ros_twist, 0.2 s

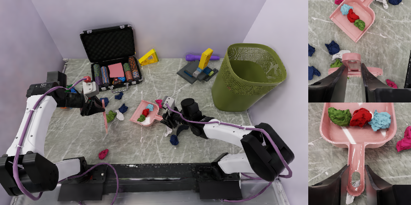R 250 -62 79, 40 77 -50, 89 -46 0, 26. L 238 206 226, 23 -84 -50, -96 -27 1, 22. Camera -124 7 858, 52 -3 -86, -2 -100 2

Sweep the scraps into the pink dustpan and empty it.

right_twist: {linear: {x: 0.122, y: 0.043, z: 0.000}, angular: {x: 0.07, y: -0.01, z: 0.51}}
right_gripper: {position: 0.000}
left_twist: {linear: {x: 0.020, y: 0.045, z: -0.007}, angular: {x: 0.01, y: 0.00, z: 0.24}}
left_gripper: {position: 0.000}
